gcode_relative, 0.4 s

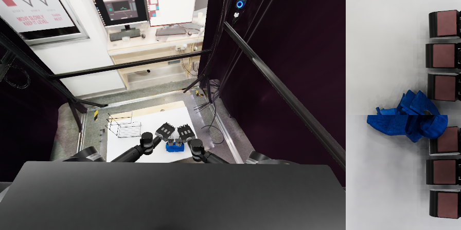R 443 -63 25, 7 76 -65, 65 -53 -54, 25, tips -20 94 157, -35 117 146, -40 136 122, -38 156 97. L 450 50 25, -17 -74 -65, -76 -31 57, 26, tips -20 -100 156, -33 -122 141, -40 -144 119, -39 -162 93. Base. Camera 115 0 1028, 51 1 -86, 1 -100 -1

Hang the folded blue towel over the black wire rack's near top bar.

T1 G91 G1 X1.6 Y0.7 Z-2.7 A0.0 B0.0 C0.0 S24.4
T1 M100 (thumb) 0.3 0.4 -1.0
T2 G91 G1 X1.7 Y-0.8 Z-2.8 A0.0 B0.0 C0.0 S25.6
T2 M100 (thumb) 1.0 -0.5 -0.9
